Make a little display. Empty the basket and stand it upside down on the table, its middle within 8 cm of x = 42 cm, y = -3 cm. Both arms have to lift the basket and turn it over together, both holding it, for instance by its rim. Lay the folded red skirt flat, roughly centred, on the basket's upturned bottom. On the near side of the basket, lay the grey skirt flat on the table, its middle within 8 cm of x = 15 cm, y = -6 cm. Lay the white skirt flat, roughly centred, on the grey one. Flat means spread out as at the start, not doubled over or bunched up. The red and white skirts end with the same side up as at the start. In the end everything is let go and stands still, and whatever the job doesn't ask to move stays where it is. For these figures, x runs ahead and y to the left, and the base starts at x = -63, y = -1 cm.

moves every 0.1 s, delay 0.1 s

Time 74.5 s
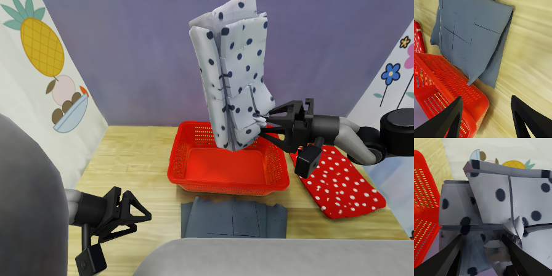C545 R526570331408518535483402508040e617522259 L465612296566574511428567479051e415510245

hold
hold
hold
hold
hold
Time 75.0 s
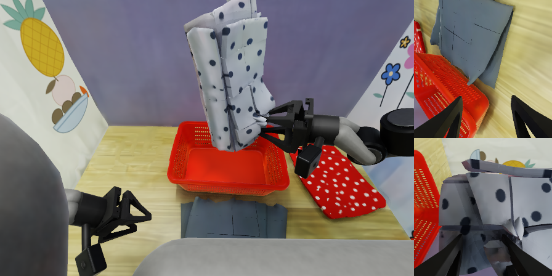C545 R526570331408518535483402508040e617522259 L465612296566574511428567479051e415509244

hold
hold
L503478507502500502500
L505456514504499505500
L505443520506497506500
L503444519506497507500
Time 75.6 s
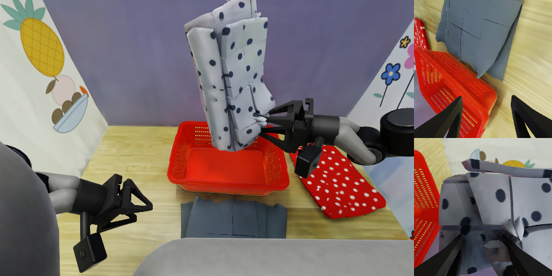C545 R526570331408518535483402508040e617522259 L467598301561577515425563482051e417506238

L504445517505497507506
L505444518506498506506
L505446516506498506507
L504447516505498506500
L506446515505498506505
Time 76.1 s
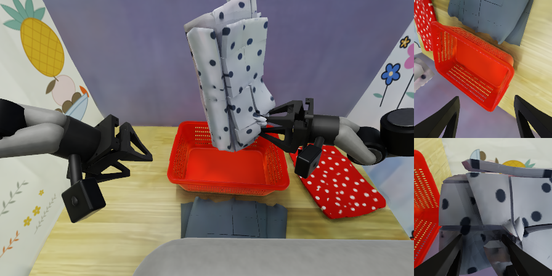C545 R526570331408518535483402508040e617522259 L469570310551582525418556484059e420501226

L506446516505498506500
L506446514505498506505
L506447515505498506500
L508448516505499506505
L507447517505499506500
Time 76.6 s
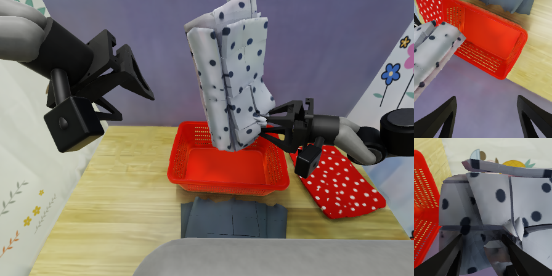C545 R526570331408518535483402508039e617522259 L472543318541584535413548486065e421498225

L509448517505500506505
L512450518505501507500
L524457518505505507506
L535463518505510507505
L544469518505513508507
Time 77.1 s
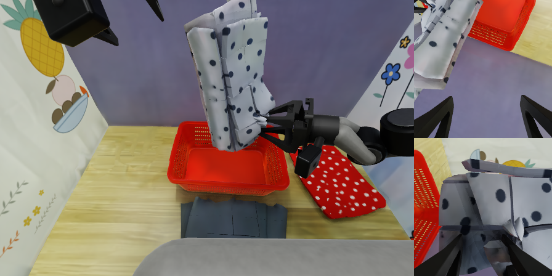C545 R526570331408518535483402508039e617522259 L480519327532585542407537495072e421494238

L547470519505514509505
L545478515503512507505e508497553
L540486512502510505500e508500545
L530495511500507503500
L531502512499504501500
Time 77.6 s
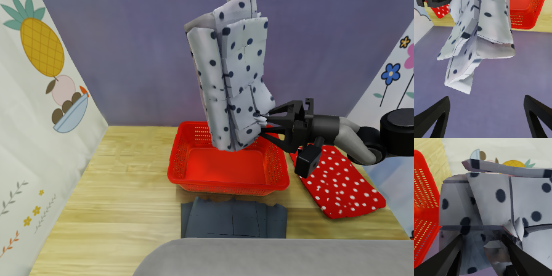C545 R526570331408518535483402508039e617522259 L500508334529585543404526514078e425491259

L533503512
L526505508
L518512507
L515519510
L511529509
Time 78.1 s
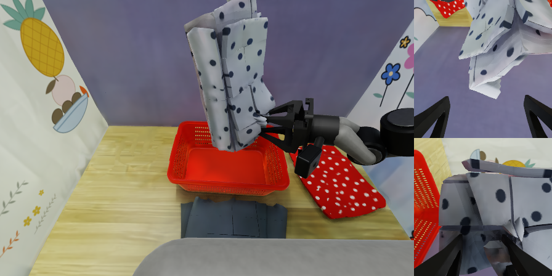C545 R526570331408518535483402508039e617522259 L510510340529585544404526513078e429492268

L508532506
L499529507
L494527508
L482521510
L473515511
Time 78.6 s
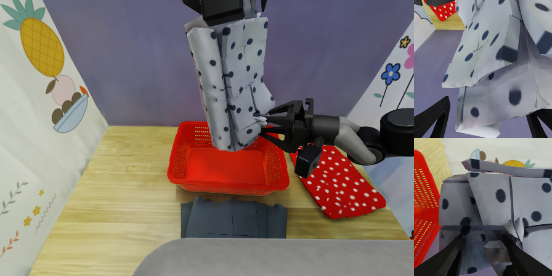C545 R526570331408518535483402508039e617522259 L510524343530585543405526515078e427496271

L466511512
L465509514
L477504510
L481504507
L481504507e493508500
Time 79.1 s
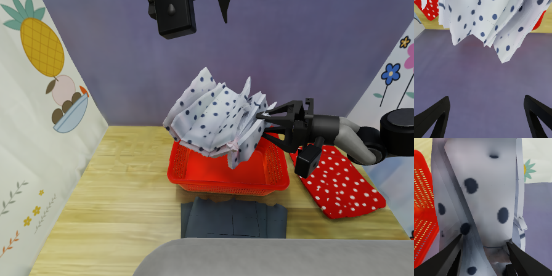C545 R526571331408519535483402508039e617522259 L498527348530585542405526516078e424499269

L477505509e493509500
L485507506
L488505504
L489503504
L487503505
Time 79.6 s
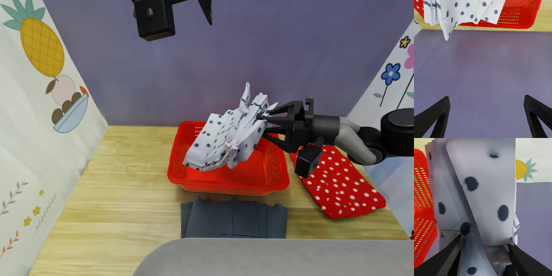C545 R527571332408519535483402508039e617522259 L491529351530585543405526516078e422501269

L490503504
L492502503
L491502503
L491502503
L491502504
